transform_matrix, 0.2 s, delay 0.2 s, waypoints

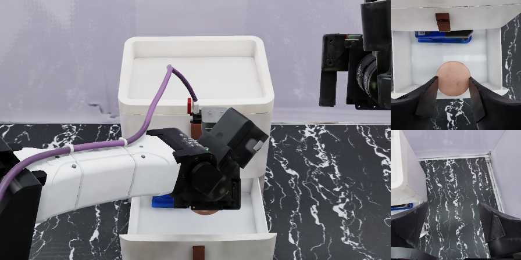R 401 -255 328, 90 -16 -40, -14 -99 8, 91. L 371 -18 132, 76 0 -65, 0 -100 0, 53. Camera -241 5 737, 80 -1 -60, 0 -100 1
right matrix: 0.404 -0.145 0.903 0.401 0.013 -0.986 -0.164 -0.255 0.915 0.077 -0.397 0.328; gripper: 0.091
left matrix: 0.649 -0.002 0.761 0.371 -0.003 -1.000 0.000 -0.018 0.761 -0.002 -0.649 0.132; gripper: 0.053

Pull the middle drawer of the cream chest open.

right matrix: 0.398 -0.143 0.906 0.405 0.022 -0.986 -0.165 -0.235 0.917 0.086 -0.389 0.318
left matrix: 0.649 0.000 0.760 0.354 0.001 -1.000 -0.001 0.066 0.760 0.001 -0.649 0.122; gripper: 0.047
